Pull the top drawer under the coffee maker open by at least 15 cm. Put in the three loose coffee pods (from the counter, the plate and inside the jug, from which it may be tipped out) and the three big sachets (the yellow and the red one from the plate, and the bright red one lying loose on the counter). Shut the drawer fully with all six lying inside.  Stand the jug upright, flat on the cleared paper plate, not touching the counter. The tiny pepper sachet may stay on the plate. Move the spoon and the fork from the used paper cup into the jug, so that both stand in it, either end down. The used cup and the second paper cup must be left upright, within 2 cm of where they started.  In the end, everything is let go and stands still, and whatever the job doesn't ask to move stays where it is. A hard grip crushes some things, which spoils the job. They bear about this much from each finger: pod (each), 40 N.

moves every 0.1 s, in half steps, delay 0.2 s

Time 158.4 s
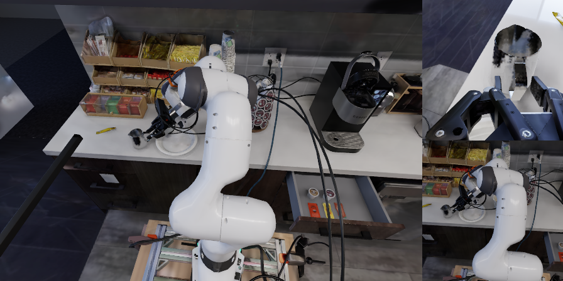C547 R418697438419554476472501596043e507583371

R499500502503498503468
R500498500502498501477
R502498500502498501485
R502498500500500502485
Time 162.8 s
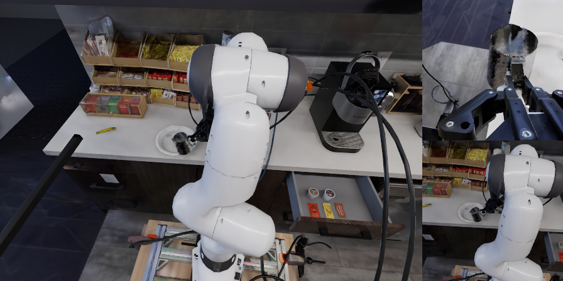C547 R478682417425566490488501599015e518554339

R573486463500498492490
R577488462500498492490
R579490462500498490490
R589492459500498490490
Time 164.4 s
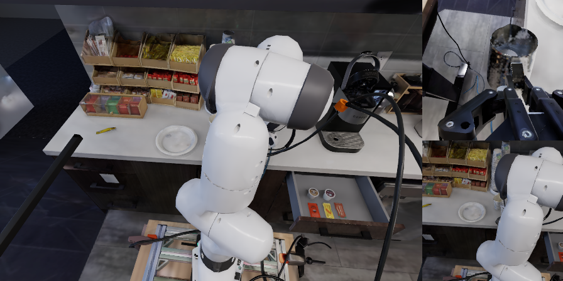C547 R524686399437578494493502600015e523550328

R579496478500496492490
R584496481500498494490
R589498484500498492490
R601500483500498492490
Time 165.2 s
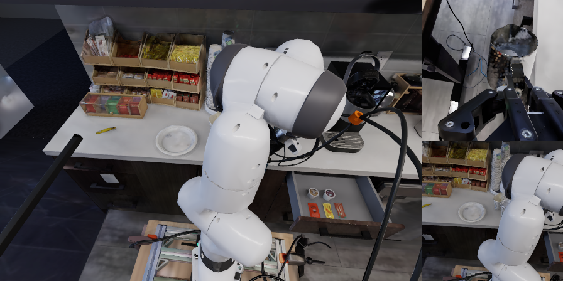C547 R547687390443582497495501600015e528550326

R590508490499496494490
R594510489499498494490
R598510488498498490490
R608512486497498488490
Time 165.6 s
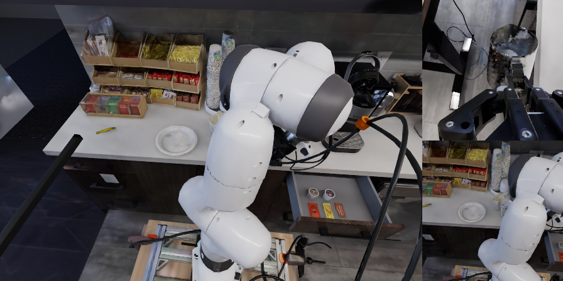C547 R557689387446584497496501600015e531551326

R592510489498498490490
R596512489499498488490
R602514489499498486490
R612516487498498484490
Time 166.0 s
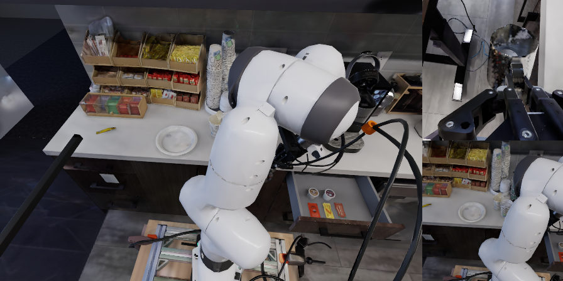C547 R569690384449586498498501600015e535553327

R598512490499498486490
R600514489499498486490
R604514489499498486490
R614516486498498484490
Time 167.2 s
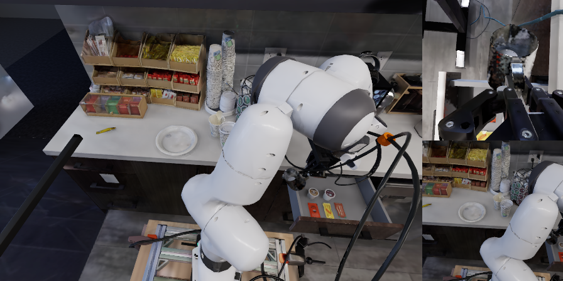C547 R604694376463593501504500600015e546559330

R602514489497496486490
R606514488497496486490
R610516487497498486490
R620516485497498486490
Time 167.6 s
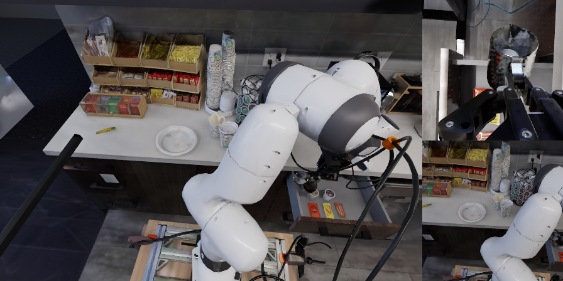C547 R616696374468595502505500600015e550562331

R604514487497496488490
R608516486497496486490
R610516485497496486490
R620516485496498484490
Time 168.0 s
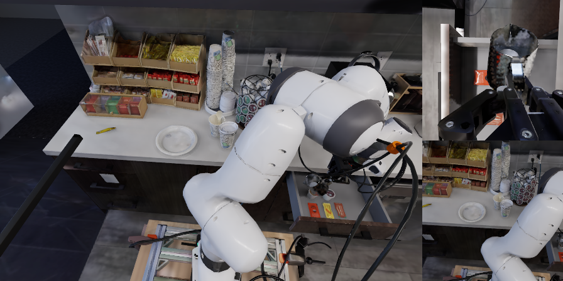C547 R628697372472596503507499600015e555565332

R604514487495496487490
R606518486495496487490
R610522487494496485490
R618524485496498483490
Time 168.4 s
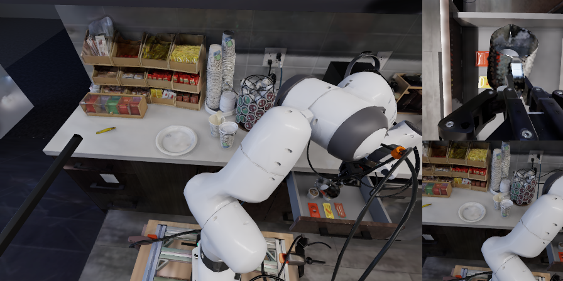C547 R640699369477597503508499600015e560570332

R602522487496498484490
R594528489496496474490
R588534490493496463490
R569542495492494451490
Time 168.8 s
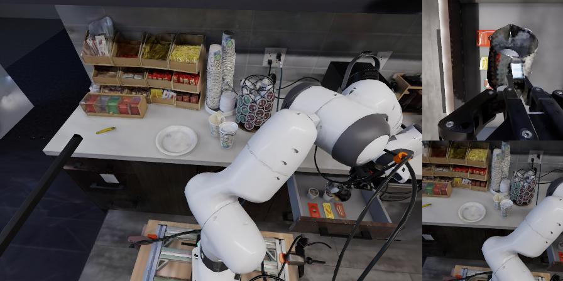C547 R652702367483599503510498600015e564575333

R547546497488494445490
R518548500488496443490
R502544501488498443490
R492542502490500443490
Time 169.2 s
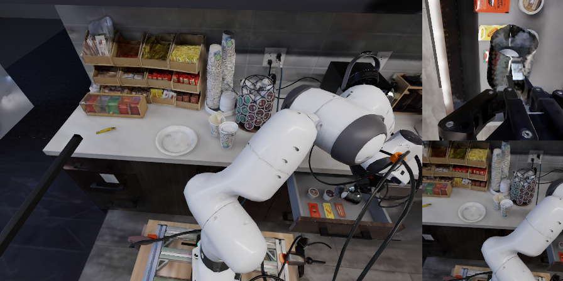C547 R662708366505600502509497600015e564577336

R488540501492500442490
R484538502492498442490
R483538504492498442490
R480530509491498440490
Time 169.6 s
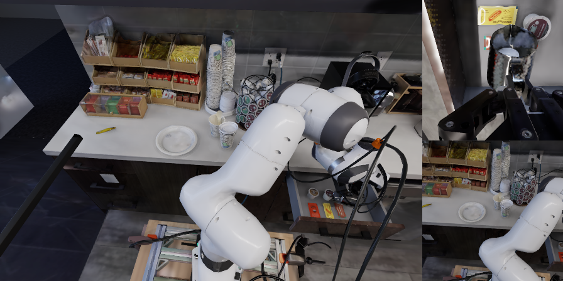C547 R660716365532595498509499600015e559579345

R476524512493498440490
R479512515494498442490
R482504517495496446490
R488496517496496450490
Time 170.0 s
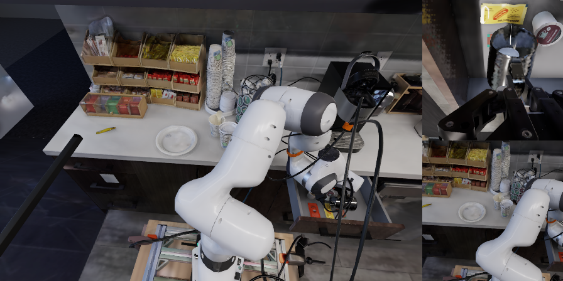C547 R654723364556583495509500600015e552589360

R494490518497496455490
R500488518497496464490
R503486522498494467490e429588553
R506484523498494467490e425590547
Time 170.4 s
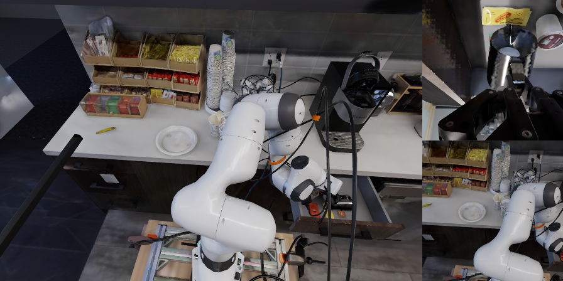C547 R649725364571570492510501599015e542602373

R504482524500494467490
R502484524499494471490
R502486526500492475490
R503484528501492477490
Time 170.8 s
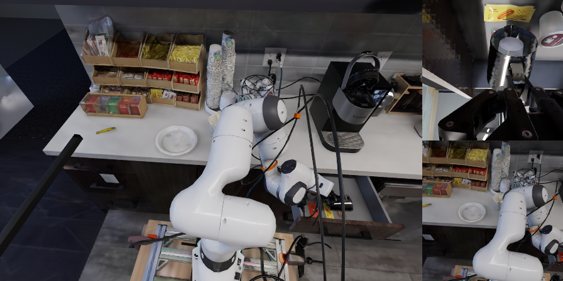C547 R648725364579561491511501599015e533612378

R509482527501492481490
R511482526501494485490
R511482526501494489490
R511480528502494491490
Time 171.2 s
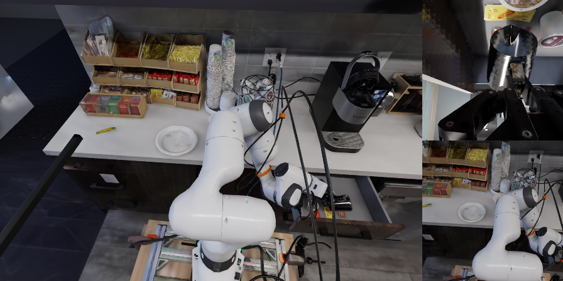C547 R646726364582556491510501599015e526620381

R511482528502494491490
R511482528502494493490
R509488527502494493490
R505494521501496496490
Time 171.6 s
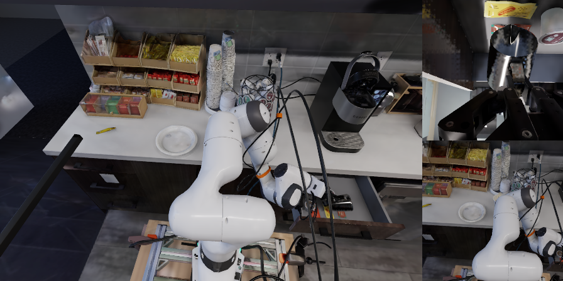C547 R647725364584554491510501600015e525622382

R505500511
R503502503
hold
hold
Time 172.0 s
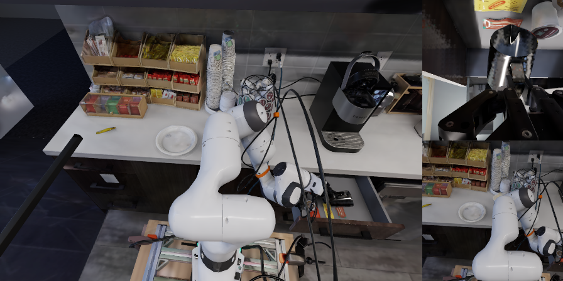C547 R648723367585552493508500600015e523623382

hold
hold
hold
hold
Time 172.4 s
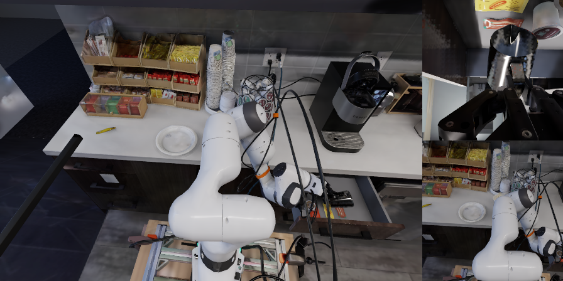C547 R648723367585552493508501600015e524623382

R506494500502500510490
R512490499502500518490
R522482499504500532490
R530472497505502546490e611332440
R533460492506504556490
R529450493507504562490
R520444499508502564490
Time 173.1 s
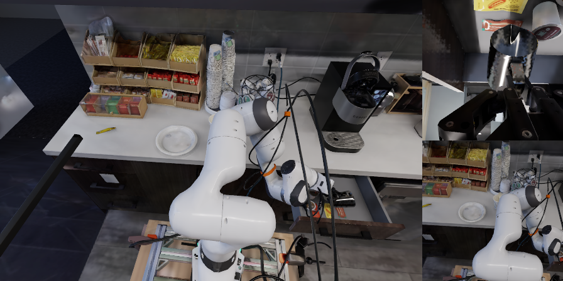C547 R652724367579561494507502600015e532614379

R513442509508498566490
R508440517508494566490
R507436521510492564490
R502432518509490560490
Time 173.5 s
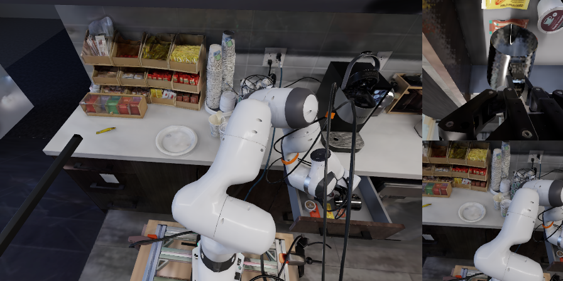C547 R658719364559581492512501599015e548591363

R496434516506488558490
R477440514506490558490
R460446514506490558490
R432454517507494554490
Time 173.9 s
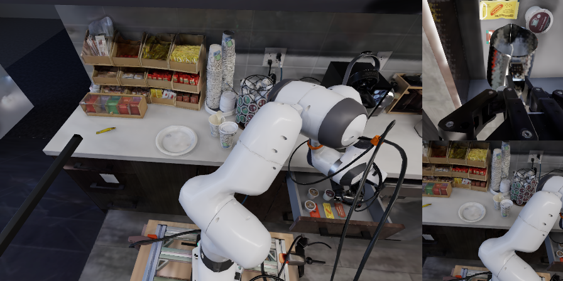C547 R660712365532595496512500599015e559575342

R410460520509496551490
R412468520506498542490
R402468518508498539490
R397468515508498539490
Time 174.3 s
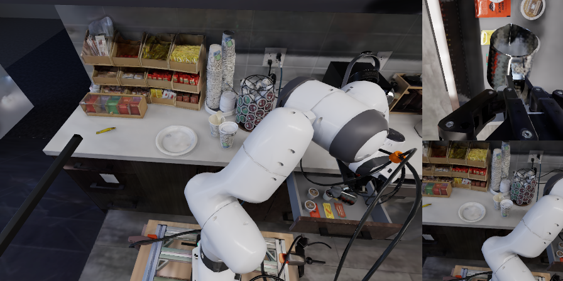C547 R655706366510599500513499599015e561571333

R396466511508500539490
R391464509508500539490
R386462508508500541490
R386462508508500539490
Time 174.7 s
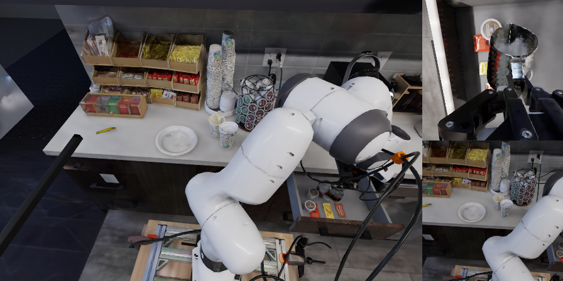C547 R641704369490599503517498599015e559568330

R385462508508500539490
R381460509510500541490
R385462508510500539490
R383462509510502539490
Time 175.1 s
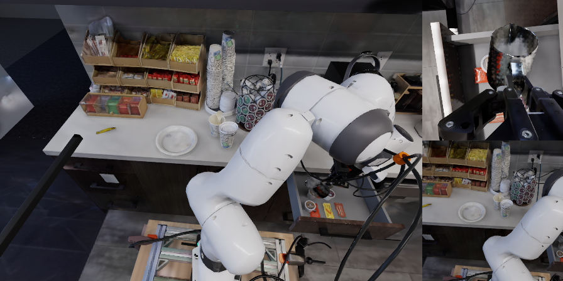C547 R628701371472596507520498598015e558566329

R381460509508502539490
R385462508508502539490
R385460510510502539490
R383460510510502541490
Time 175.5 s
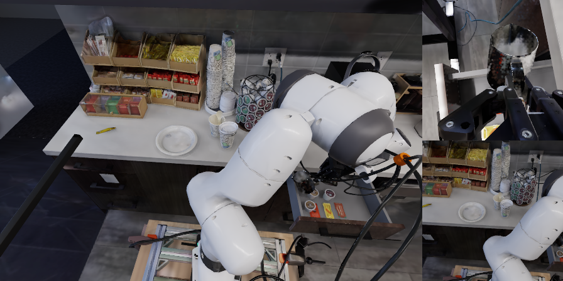C547 R614699374456589512524499597015e557565328

R389460509510502539490
R387460510508502531490
R387460511506504523490
R380458513505504519490
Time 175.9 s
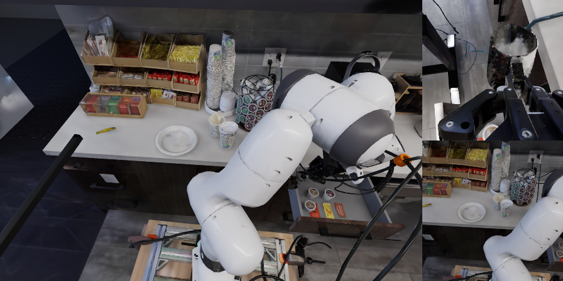C547 R601696377441579517527500596015e556565327

R401460506504502516490
R399460507503502512490
R395460510502504510490
R386460514502506508490
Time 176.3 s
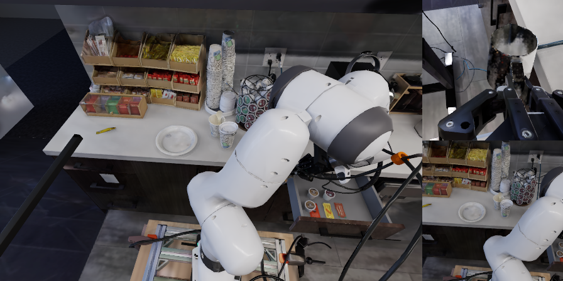C547 R589694381435573521530499595015e553562327

R402466510500504506490
R400468512499504502490
R399468515499506502490
R391468519499508504490
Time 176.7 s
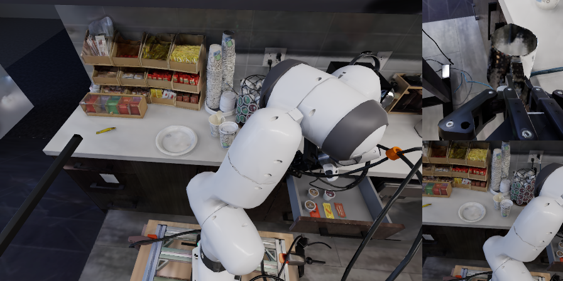C547 R577691384433570524532498595015e548559326

R406472511497506503490
R404472511497506503490
R402472514497508503490
R394472520497508503490
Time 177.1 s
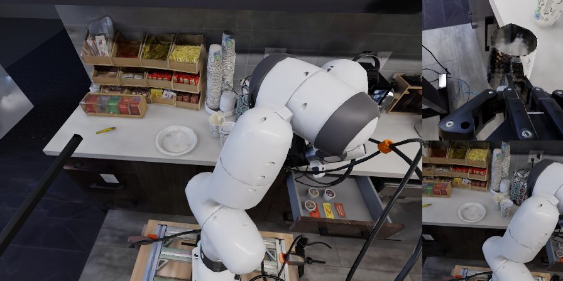C547 R565689388432568527535497594015e542555325

R408474512497506503490
R407474515497506503490
R405474517497508503490
R398474521497510503490
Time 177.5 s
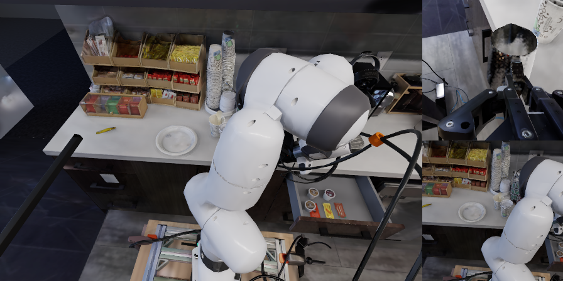C547 R554687393431566530538497593015e537552324

R413478513496506501490
R409478514496506501490
R407476517497506503490
R398476521499508504490
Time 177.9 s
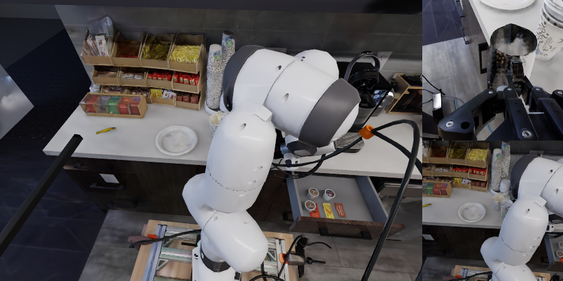C547 R543685398431564533541497591015e531550324

R415478513497506503490
R413480513497506503490
R411480516497508503490
R402480522499510504490
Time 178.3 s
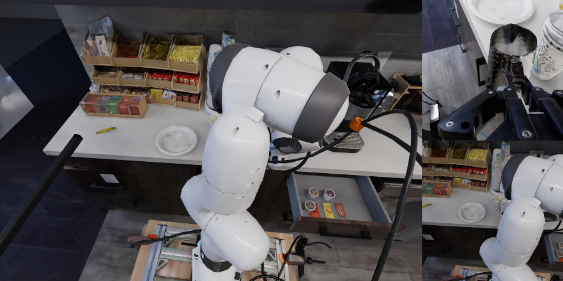C547 R531684403431562536544497590015e526549323

R417482512497506503490
R413482513497506503490
R411482516497508503490
R404482522499510504490
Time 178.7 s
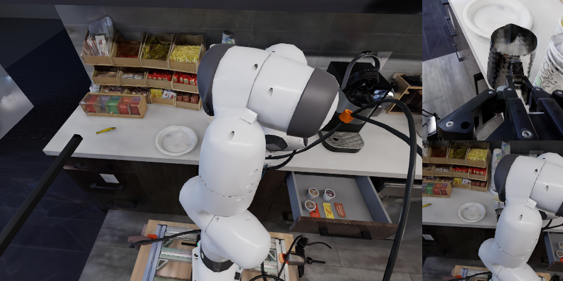C547 R521683408431560540548497588015e523548323

R419486514499506502490
R417486514499506502490
R416488517499506502490
R407488523499508504490
